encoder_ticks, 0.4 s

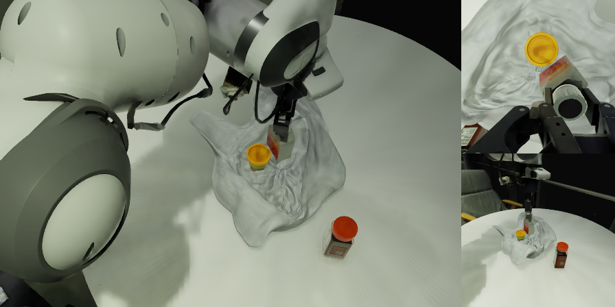R joints 17 43 -16 -85 12 126 63, 710 59 145, -2 0 -100, 91 42 -2, 32. Camera 249 -186 873, 40 33 -85, 63 -78 0
2242,2539,1869,1083,2186,3479,2769,32

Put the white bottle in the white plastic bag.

2234,2591,1876,1128,2192,3492,2770,0
